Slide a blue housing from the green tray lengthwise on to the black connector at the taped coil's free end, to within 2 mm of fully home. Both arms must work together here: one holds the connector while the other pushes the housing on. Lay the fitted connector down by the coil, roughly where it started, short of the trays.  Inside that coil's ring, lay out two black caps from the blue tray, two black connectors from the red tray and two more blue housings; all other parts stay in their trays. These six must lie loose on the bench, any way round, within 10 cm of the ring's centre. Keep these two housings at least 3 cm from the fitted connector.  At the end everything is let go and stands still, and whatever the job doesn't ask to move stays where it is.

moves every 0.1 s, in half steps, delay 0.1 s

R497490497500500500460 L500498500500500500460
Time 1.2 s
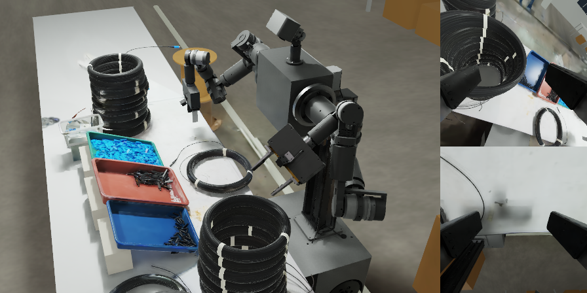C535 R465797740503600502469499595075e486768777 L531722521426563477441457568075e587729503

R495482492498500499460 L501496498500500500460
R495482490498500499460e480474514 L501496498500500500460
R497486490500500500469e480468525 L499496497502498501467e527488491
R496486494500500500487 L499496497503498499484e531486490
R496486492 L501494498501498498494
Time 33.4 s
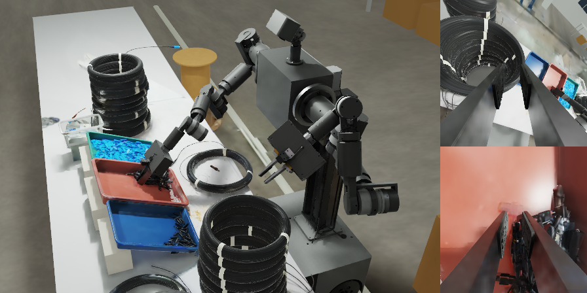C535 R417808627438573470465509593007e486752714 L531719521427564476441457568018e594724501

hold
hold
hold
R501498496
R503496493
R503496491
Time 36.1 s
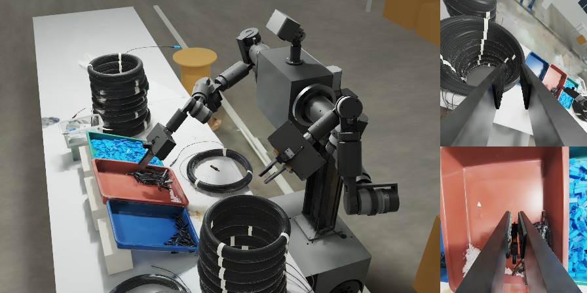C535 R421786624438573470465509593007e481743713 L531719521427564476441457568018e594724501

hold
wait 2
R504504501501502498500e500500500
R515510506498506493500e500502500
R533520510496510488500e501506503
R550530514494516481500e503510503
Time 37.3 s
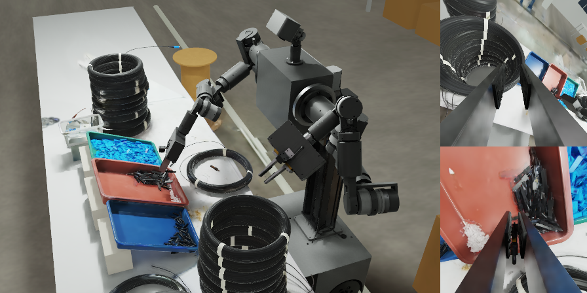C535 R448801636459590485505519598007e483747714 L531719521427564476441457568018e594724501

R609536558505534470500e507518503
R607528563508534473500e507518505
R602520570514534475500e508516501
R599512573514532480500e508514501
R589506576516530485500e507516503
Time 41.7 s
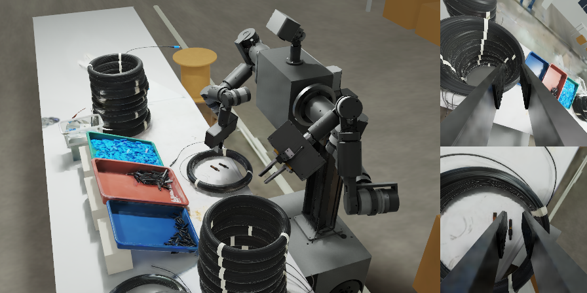C535 R496800678487595529563485576017e486754716 L531719521427564476441457568018e594724501

hold
hold
R493502491496506499500e497500503
R471506470485518494500e488500515
R434508448471532491500e478500530
R388504433460546494500e469500542
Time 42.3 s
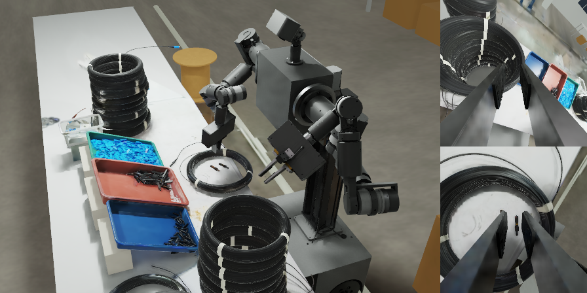C535 R487802670496599515575493566017e483753720 L531719521427564476441457568018e594724501

R342498432454554498500e467500549
R295488449449558505500e465498555
R267480479451558512500e467498560
R256472518456556516500e469496559
R264472555463552518500e475496557
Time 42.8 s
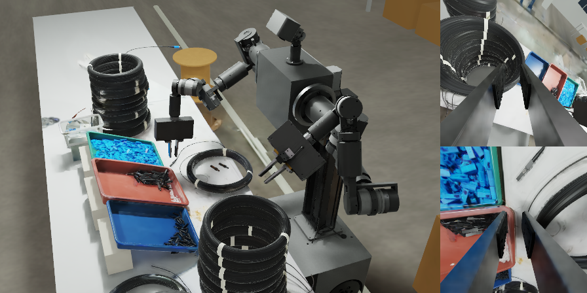C535 R435798663488597477596517522017e476753732 L531719521427564476441457568018e594724501

R302478573474542518500e483498547
R349482574481534516500e487498536
R413490549490520509500e493500523
R470498519497506503500e497498507
R495500502
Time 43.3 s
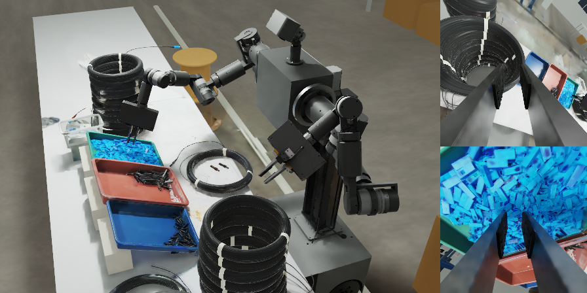C535 R401795678470590469595530494017e472753741 L531719521427564476441457568018e594724501

hold
hold
hold
R499516497498506499500e506510496
R496548492494518498500e521530491
R498556493493520497500e523534489
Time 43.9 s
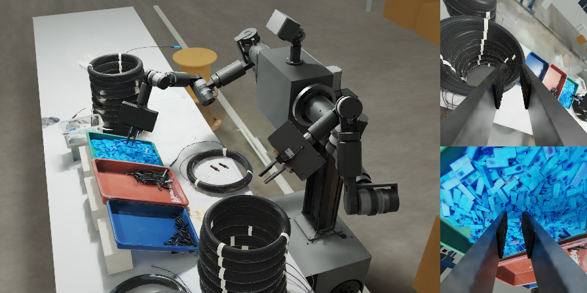C535 R401799677468589468595529487017e473754741 L531719521427564476441457568018e594724501

R501530498496510499500e512516496
R500508500
hold
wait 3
R500504500503498499500
R500506500
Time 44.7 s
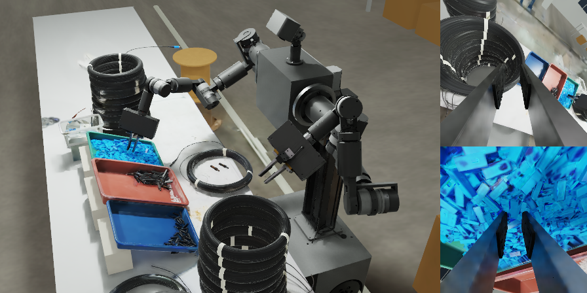C535 R401804677468589469594528482017e476758740 L531719521427564476441457568018e594724501

hold
hold
R498504499
R498506499
hold
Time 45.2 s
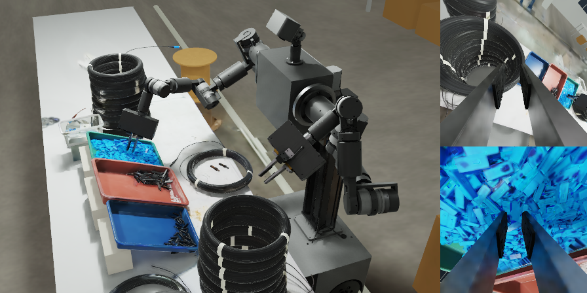C535 R400804677468590469594528483017e475758739 L531719521427564476441457568018e594724501

R500502500
R499504502
R497506501
R498504499
R500504500
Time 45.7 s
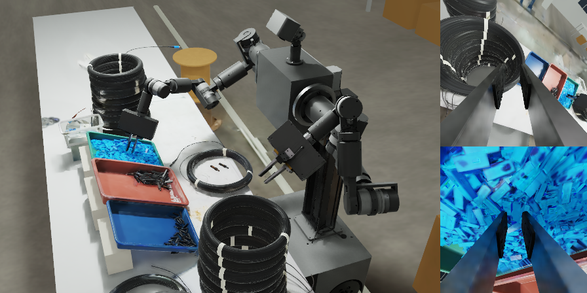C535 R400805677468589469594528483017e475758739 L531719521427564476441457568018e594724501

R500504500
R498504499
R497504501
R499504502
R500504500
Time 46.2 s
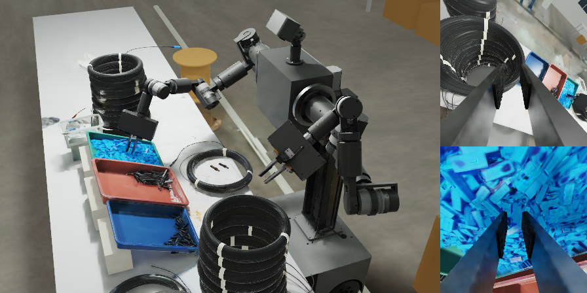C535 R400806677468589469594528483017e476758739 L531719521427564476441457568018e594724501

R498506499
R498504499
R500504500
R500500500
R500500500
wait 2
R500500500500500500489
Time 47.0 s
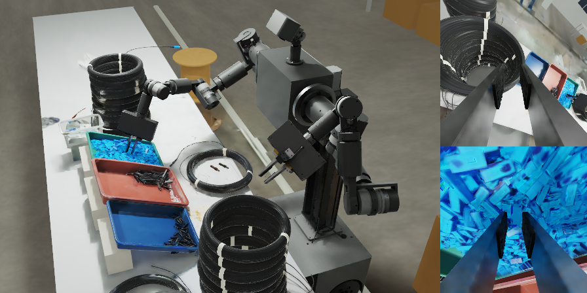C535 R399806677467589469594528483017e476758739 L531719521427564476441457568018e594724501

R500500500500500500489
hold
hold
hold
R500484500
R500466500
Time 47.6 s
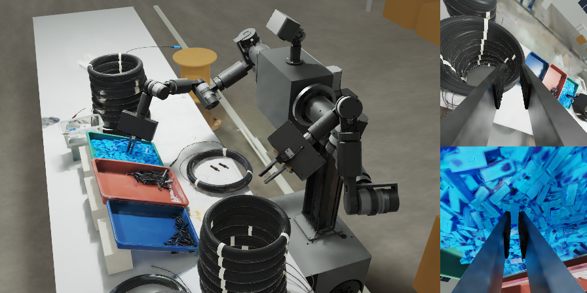C535 R400805677468590470594528483008e475757739 L531719521427564476441457568018e594724501

R500476500
R498492499
hold
hold
R506466502
R511430504
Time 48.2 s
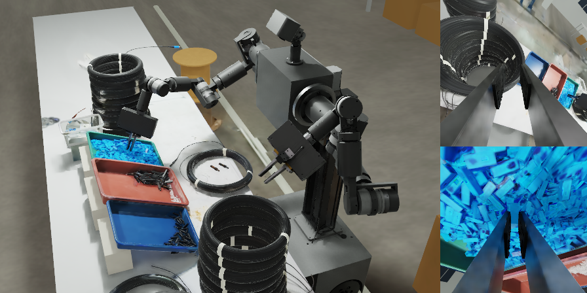C535 R401798677468590470595528483008e474755739 L531719521427564476441457568018e594724501

R513416505
R513420505
R506452502
R500488500
hold
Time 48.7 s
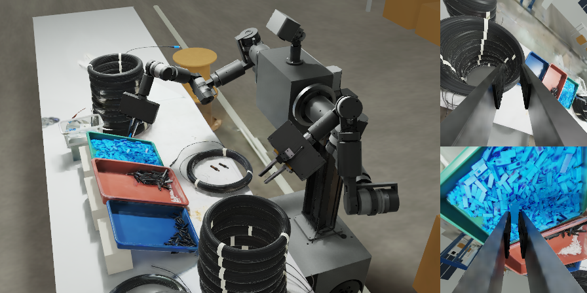C535 R403785677467589469594529484008e473752738 L531719521427564476441457568018e594724501

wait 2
R517510489501498498500e505508498
R561536463502490494500e519530488
R621566434502482488500e542556479
R676580416500476483500e561572474
R720580409499470480500e580582470
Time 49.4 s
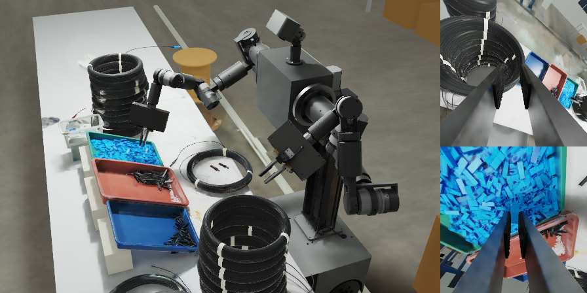C535 R432799663481592466598519497008e483762734 L531719521427564476441457568018e594724501

R740566417496470477500e592580470
R738542433492472476500e597570474
R712518453489476477500e591554480
R670502467490482481500e576540486
R599494481493490489500e546522491
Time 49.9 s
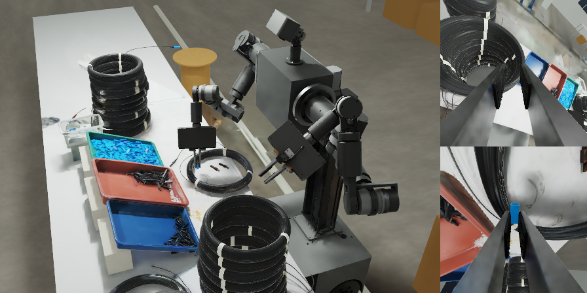C535 R486806648507590458598500518008e500776729 L531719521427564476441457568018e594724501

R538498495e518508498
R506500500
hold
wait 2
R500512500
R500524500
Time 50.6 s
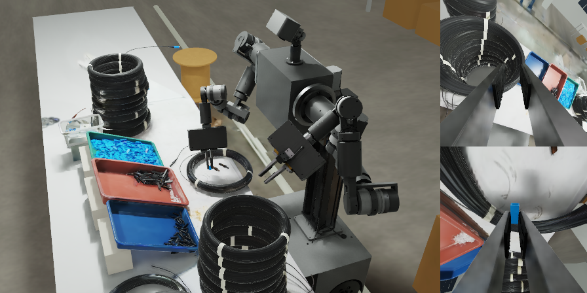C535 R489806648509590457598500519008e504778729 L531719521427564476441457568018e594724501

R500530500e484504530
R500530500e479502535
R499524502
R499522502
R500526500499502502500
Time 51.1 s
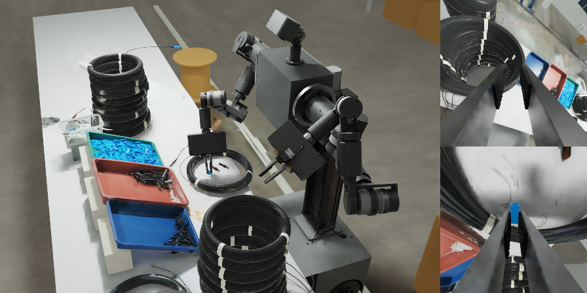C535 R489813648509590457598500519008e502779734 L531719521427564476441457568018e594724501

R501528498e486500527
R500530500e479498526
R497524501
R500516500
R500512500
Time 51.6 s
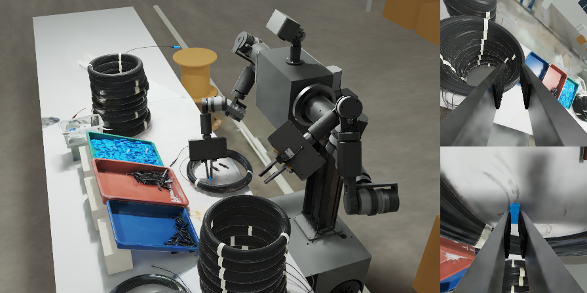C535 R489820647508590456598500518008e501780738 L531719521427564476441457568018e594724501

R500508500500500500510
R500502500500500500510e489496507
Re489496507
hold
hold
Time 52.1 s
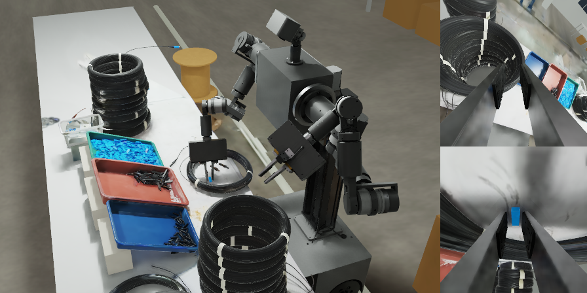C535 R488821648507590457598500518017e500779738 L531719521427564476441457568018e594724501

hold
R500460500
R500420500
R499404497
R500404500
R500448500e468474488
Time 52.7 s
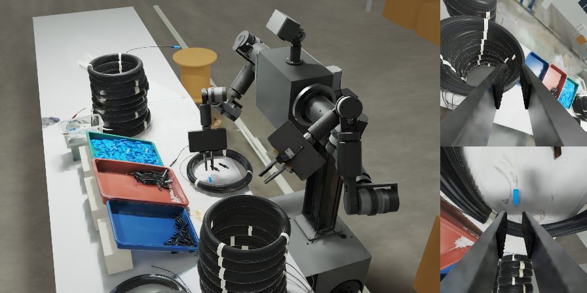C535 R488801648507590457598501517017e495775734 L531719521427564476441457568018e594724501

R501488498e481488506
hold
hold
hold
R483502500500508500500e499500502
R439502498500530500500e498498499
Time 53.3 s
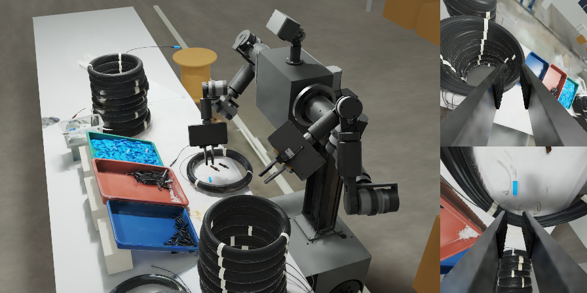C535 R485801648505590457599500512017e492772733 L531719521427564476441457568018e594724501

R386502502501558503500e495496496
R344502512500580504500e494494493
R326500531498590506500e494492493
R319498550497594507500e494492493
R333496564497588509500e495492492
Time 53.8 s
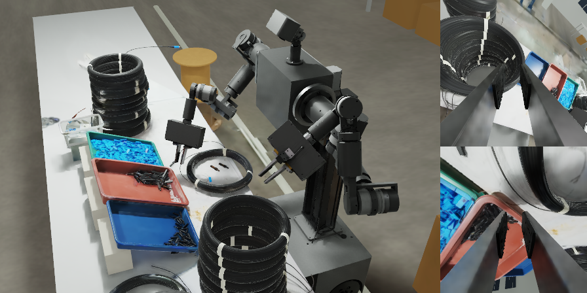C535 R442802656469589467578504437017e491771732 L531719521427564476441457568018e594724501

R360494567496578511500e494494493
R399494558497558509500e495496496
R443494538498532506500e499498497
R480496514499512504500e500500500
R495498502
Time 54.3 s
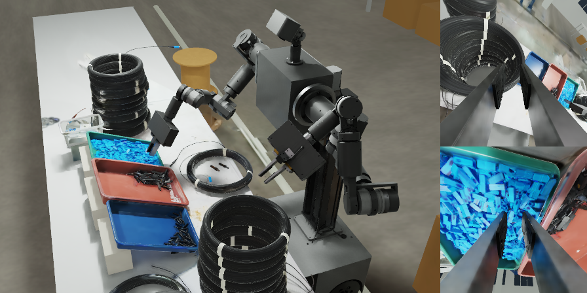C535 R423800666453586479549506413017e491771731 L531719521427564476441457568018e594724501

hold
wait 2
R497512501497500503500e509512510
R490536503491498514500e534538530
R491552507490498520500e556556544
R499542508494498517500e548544537
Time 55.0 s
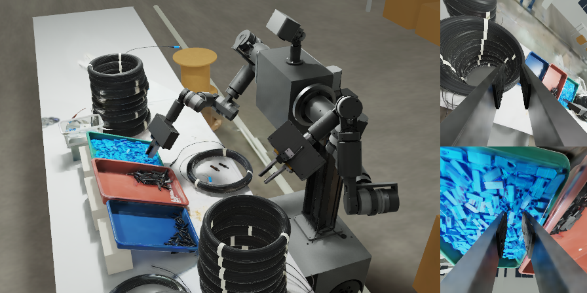C535 R422808667445579474550506413017e495775735 L531719521427564476441457568018e594724501

R502518505497498507500e523520519
R501504503
hold
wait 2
R499500502496498500500
R499502502491498501500
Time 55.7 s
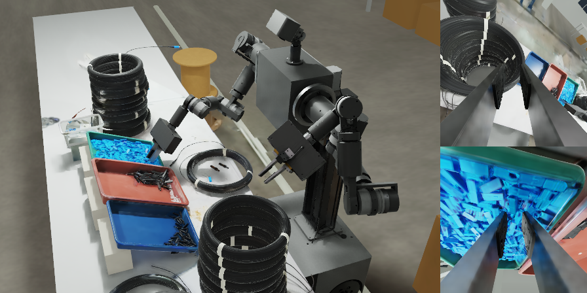C535 R422808667443577472551505414017e500780739 L531719521427564476441457568018e594724501

R500504504491498501500
R501502503491496501500
R500502504491498501500e501506532
R500502504491498501500e500506534
R501502503493496502500
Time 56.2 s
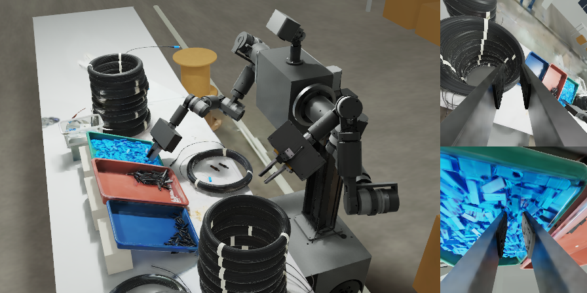C535 R422809668443574465552499414017e501781744 L531719521427564476441457568018e594724501

R501504503
hold
R500502500
R501504498
hold
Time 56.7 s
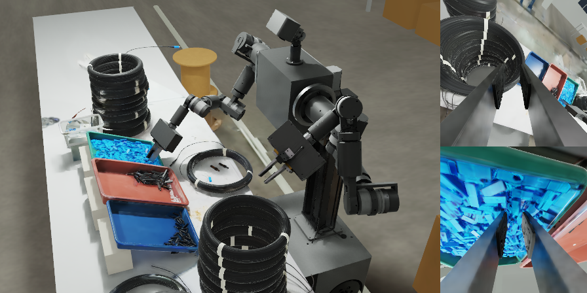C535 R422810668443573463553498415017e502782746 L531719521427564476441457568018e594724501

R500504500
R500504500
hold
R500502500
R500504500
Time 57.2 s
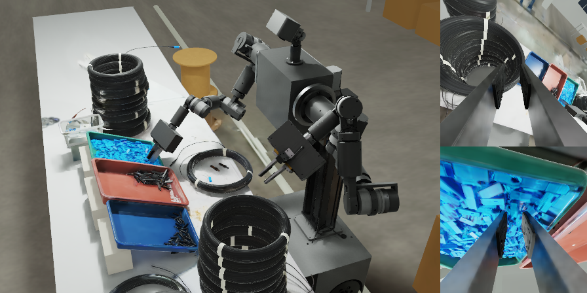C535 R422811668444573462553497415017e502782747 L531719521427564476441457568018e594724501

R500504500
R500502500
R500502500
R500504500
R501504498
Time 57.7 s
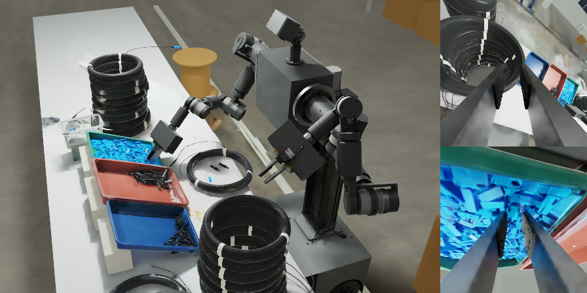C535 R422812668444573462553497415017e502782747 L531719521427564476441457568018e594724501

R501504498
R500504500
R502504501
R500500500
R500500500
